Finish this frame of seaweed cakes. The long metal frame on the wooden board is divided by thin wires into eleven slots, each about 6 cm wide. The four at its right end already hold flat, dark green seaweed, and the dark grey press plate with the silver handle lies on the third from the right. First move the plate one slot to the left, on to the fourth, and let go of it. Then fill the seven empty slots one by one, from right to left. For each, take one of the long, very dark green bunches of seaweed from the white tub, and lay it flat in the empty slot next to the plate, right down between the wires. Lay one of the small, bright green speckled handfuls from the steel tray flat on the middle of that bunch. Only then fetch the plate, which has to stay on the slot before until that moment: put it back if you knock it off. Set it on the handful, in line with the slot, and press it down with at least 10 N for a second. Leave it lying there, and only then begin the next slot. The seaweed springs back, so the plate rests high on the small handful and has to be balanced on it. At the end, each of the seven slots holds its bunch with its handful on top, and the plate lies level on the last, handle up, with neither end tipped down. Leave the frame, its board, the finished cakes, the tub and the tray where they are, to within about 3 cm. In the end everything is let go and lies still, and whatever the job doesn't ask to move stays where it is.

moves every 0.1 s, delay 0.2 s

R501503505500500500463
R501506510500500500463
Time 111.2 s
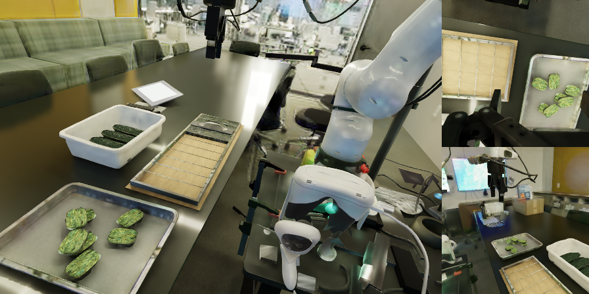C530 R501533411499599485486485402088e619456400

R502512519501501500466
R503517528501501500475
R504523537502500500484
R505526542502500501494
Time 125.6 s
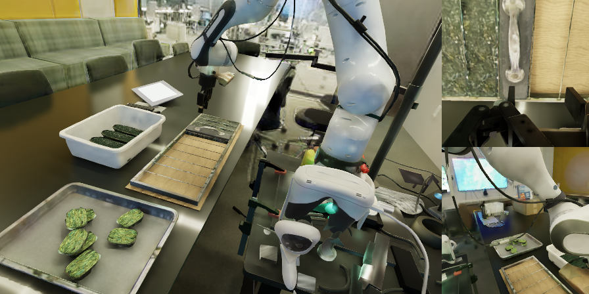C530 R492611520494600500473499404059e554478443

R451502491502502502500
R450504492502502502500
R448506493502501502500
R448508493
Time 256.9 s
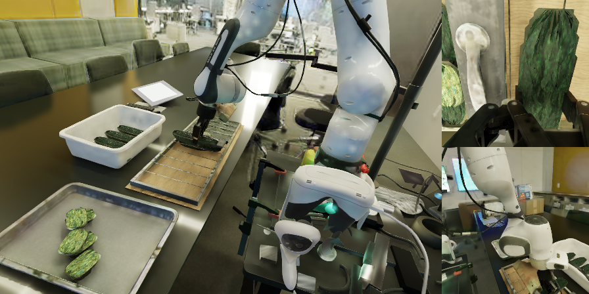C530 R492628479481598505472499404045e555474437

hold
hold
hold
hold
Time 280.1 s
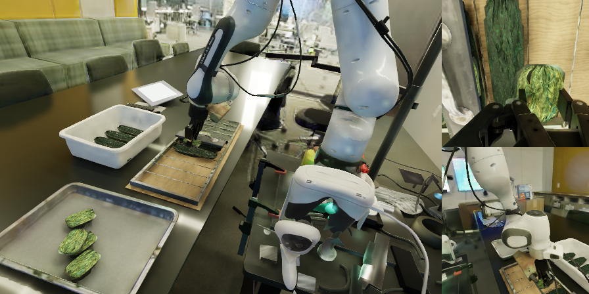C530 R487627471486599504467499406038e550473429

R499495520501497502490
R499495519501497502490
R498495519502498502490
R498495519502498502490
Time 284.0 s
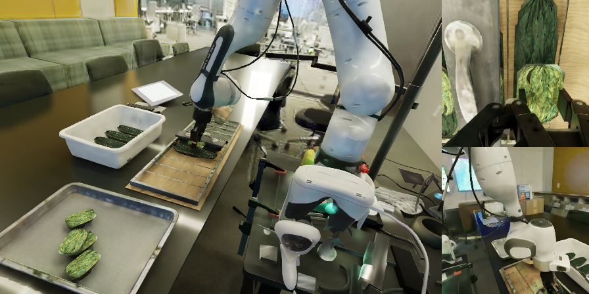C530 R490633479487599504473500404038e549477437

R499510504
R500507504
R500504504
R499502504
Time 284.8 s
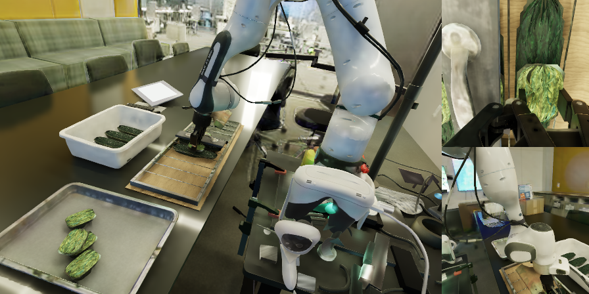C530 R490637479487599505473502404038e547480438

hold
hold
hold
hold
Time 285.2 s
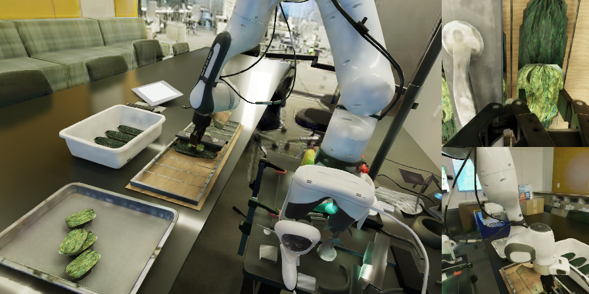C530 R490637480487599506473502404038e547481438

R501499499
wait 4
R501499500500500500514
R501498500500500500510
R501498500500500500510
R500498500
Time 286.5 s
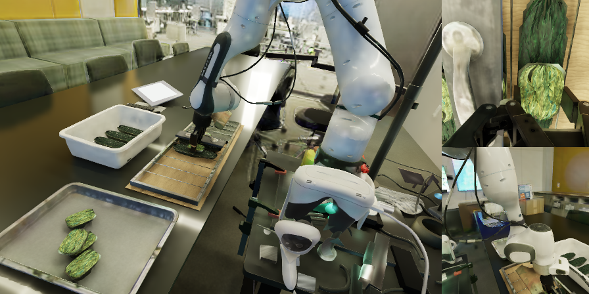C530 R490637480487599507473503404048e547480437

R503466498
R505464499498500498500
R508471507497500496500
R510479515496500494500
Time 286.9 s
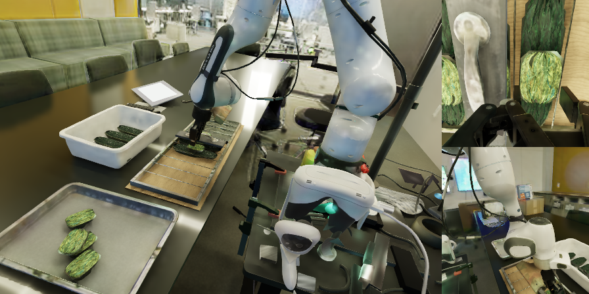C530 R489630481486599508473504404048e549476435

R511488522495500493500
R509495528495501492500
R506499531495501492500
R504501532495501492500
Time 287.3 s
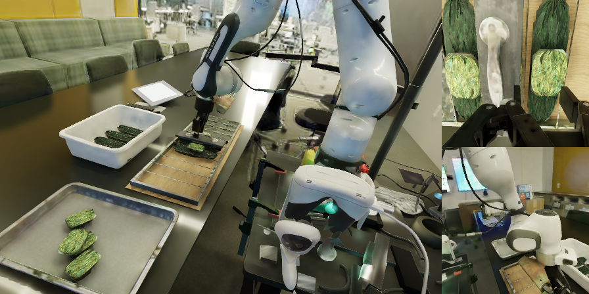C530 R492624485490599505472503404048e553472433

R501504524496500494500
R500513521497500495500
R500519517497500496500
R500521516497499496500
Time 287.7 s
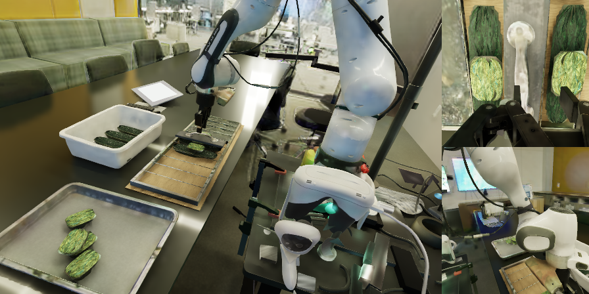C530 R495622493496600502471501404048e553473434

R499522513498499497500
R497520510498499497500
R496518507498498498500
R496516506
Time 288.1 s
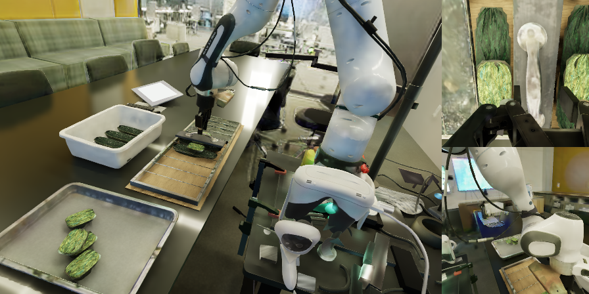C530 R496626496499600501470501405048e551476437

R496516505
R496516505
R495513504
R495511504
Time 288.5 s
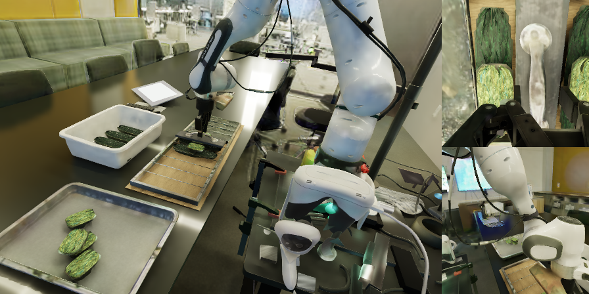C530 R496629496500600501470501405048e549479438

R494508505
R494507505
R494506505
R495506504
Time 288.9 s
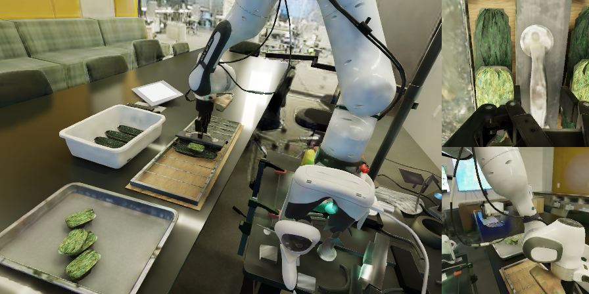C530 R496630496501600501470501405048e548480439

R496506504
R498505503
R499503501
hold
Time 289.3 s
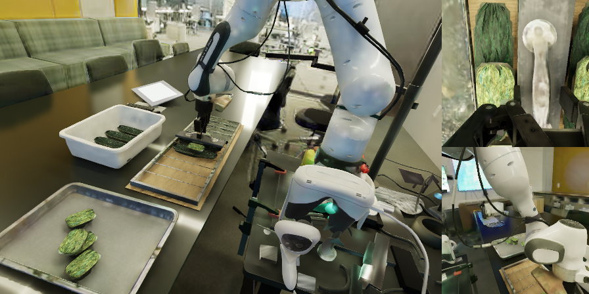C530 R495631497500600500471500404048e548481440

hold
R500498498
R501498499
R501498499
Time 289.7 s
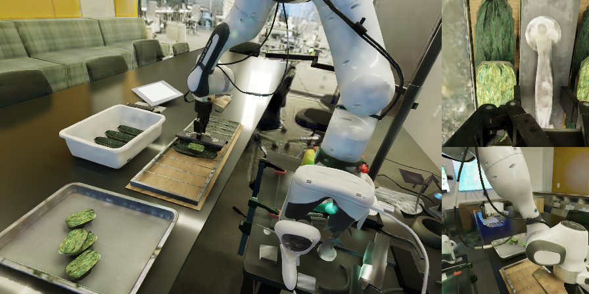C530 R495632498500600500472500404048e548482441

R501498499
R501498499
R501498499
R501498499
R501498499
R501498499
R501498499
R501498500
R501498500
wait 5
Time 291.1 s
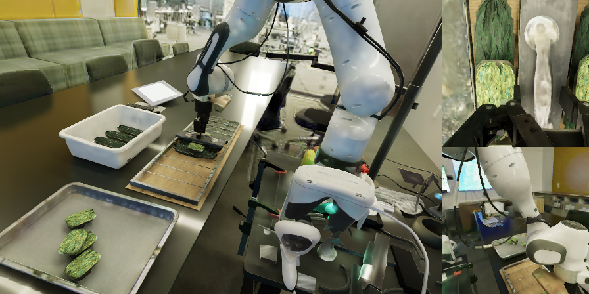C530 R494632498500600500472500404048e548481441

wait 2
R501500499500500500460
R501500499500500500460
R500499499500500500460
R500499499501500500465
R500499499501500500475
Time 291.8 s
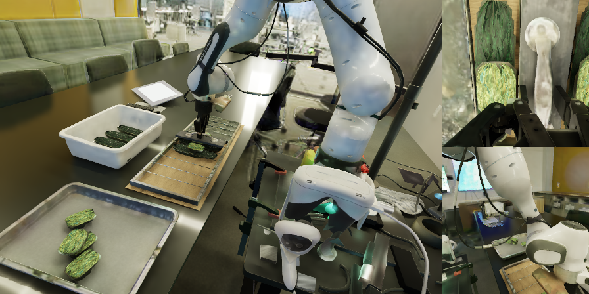C530 R495632498500600499472499404031e548481441

R500499500501500500481
R500494500500500500481
R500488500500500500481
R498484495
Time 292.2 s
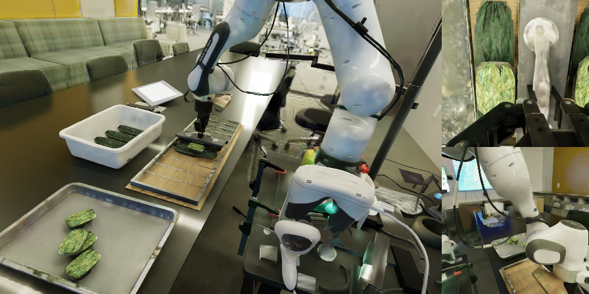C530 R495632497500600500472500404019e548481440

R496480490
R494483483
R493488477
R493493474
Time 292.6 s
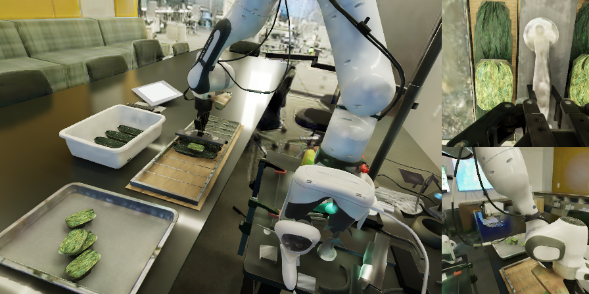C530 R494629496500600500473500404019e549479439

R492496474
R494497483
R494497486501501501490
R494497489
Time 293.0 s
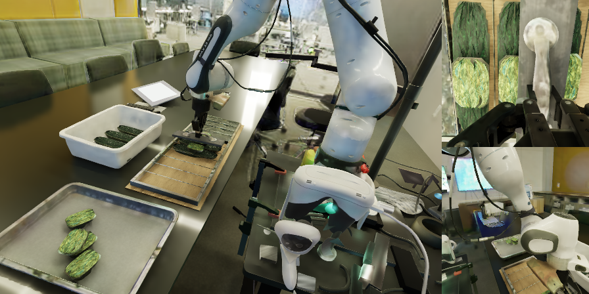C530 R492627488501600499474499403019e549477435

R493498490
R493498492502502501490
R493501494502502501490
R493503497502502501490
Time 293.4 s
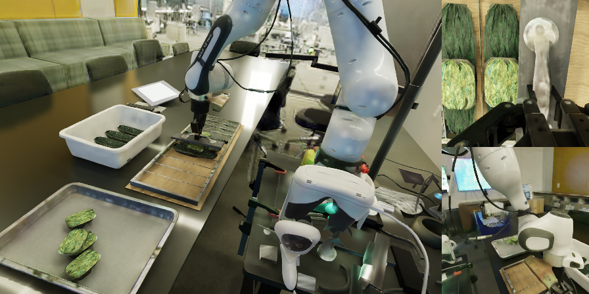C530 R492627484501600498475499403019e549476433

R494505499502502502490
R494507500502502502490
R493510500502502502490
R493509501501502501490
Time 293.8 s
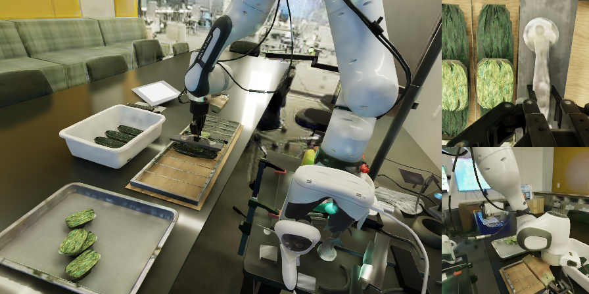C530 R492628482501600499475499403019e549476432

R492508502501502501490
R491507503501503502490
R491506503502503502490
R491506503502503502490
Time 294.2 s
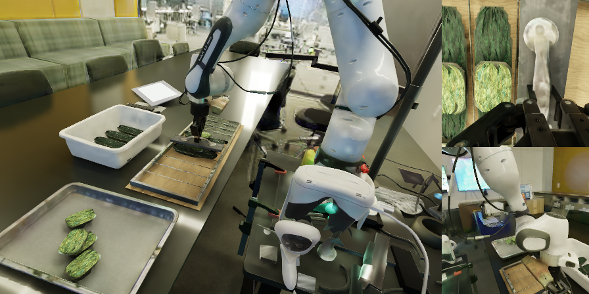C530 R492629481502600499475499403019e548476432

R491506503501502502490
R493505503
R494504503
R495502504
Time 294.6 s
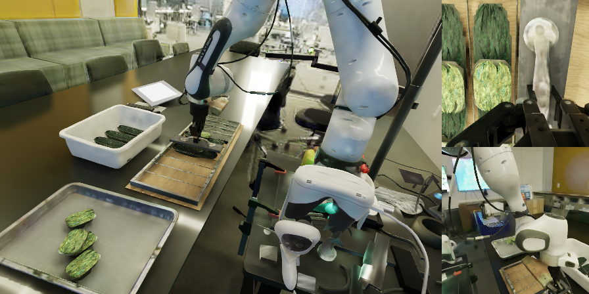C530 R491630481501600500474500403019e548477433

R497501504
R498500503
hold
hold
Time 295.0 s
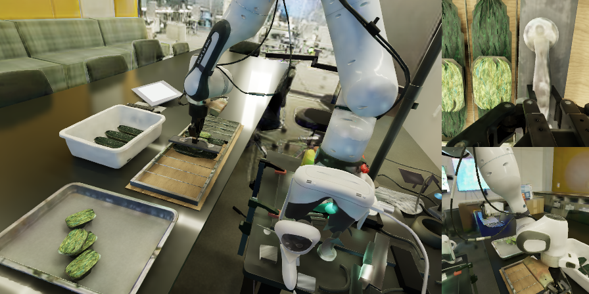C530 R490630482500600500473500404019e547478433

hold
R501499498
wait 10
R501508499
R501516500
R501521500
R499519501
